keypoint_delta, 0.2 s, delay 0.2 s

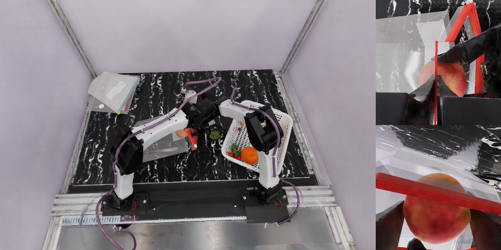R -15 866 492, -72 68 -16, 45 28 -85, 75. L -24 804 500, -27 70 66, 96 20 18, 1. Camera 954, 0 86 51, 100 0 0

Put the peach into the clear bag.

R497502500518510470480488538 L499488499508500502516504504
